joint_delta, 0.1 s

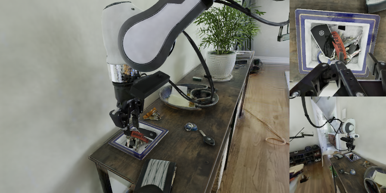R joints -4 39 17 -93 -14 132 17, 681 125 80, 1 1 -100, -1 100 1, 42. Camera 380 452 396, 53 -73 -43, -83 -56 -8

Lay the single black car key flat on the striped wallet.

R501499497498501502500499
